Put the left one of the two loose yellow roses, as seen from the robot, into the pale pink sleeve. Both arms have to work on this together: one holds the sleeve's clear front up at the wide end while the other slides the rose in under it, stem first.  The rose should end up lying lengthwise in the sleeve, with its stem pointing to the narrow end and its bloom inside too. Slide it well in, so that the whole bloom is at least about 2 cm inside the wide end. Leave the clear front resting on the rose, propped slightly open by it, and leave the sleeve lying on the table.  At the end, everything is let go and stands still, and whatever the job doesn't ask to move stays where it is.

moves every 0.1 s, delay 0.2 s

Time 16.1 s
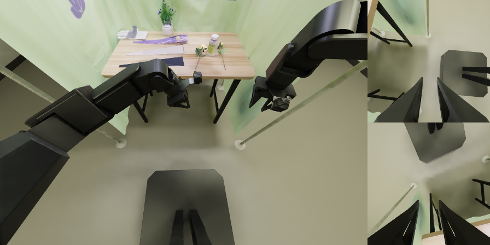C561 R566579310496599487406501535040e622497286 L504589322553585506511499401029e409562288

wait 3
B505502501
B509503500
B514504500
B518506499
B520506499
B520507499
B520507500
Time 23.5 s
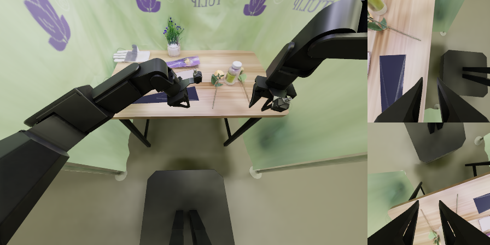C561 R565581309496599487407500536040e621499284 L504591322553585505511499401029e408563288

B519506499
B520506499
B520507499
B520507499
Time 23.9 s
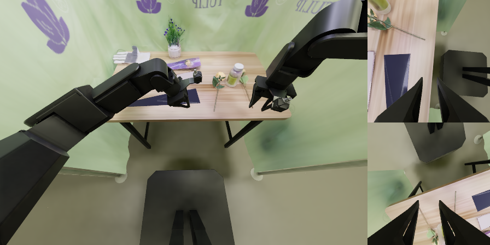C560 R569580313496599487406500535040e625499287 L507590325553585506511499401029e412563290

B520507499
B519507499
B519506499
B519506499
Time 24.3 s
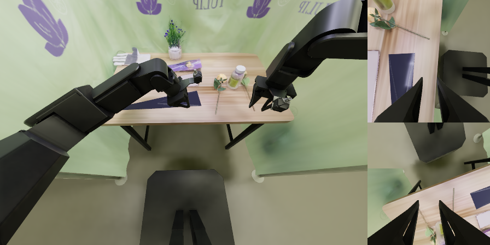C561 R564580310496599487407500536040e620498284 L503590322553585505510499401029e407562289

B519506499
B520506499
B520507499
B520507499
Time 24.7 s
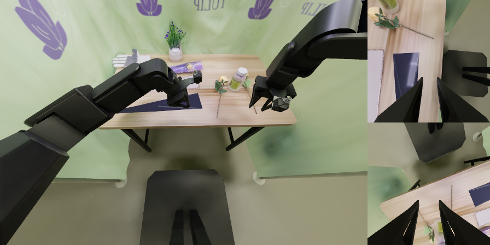C561 R568581314496599487406500535040e624499289 L507591326552585506512499401029e412563291

B519507499
B519507499
B519506500
B519506499
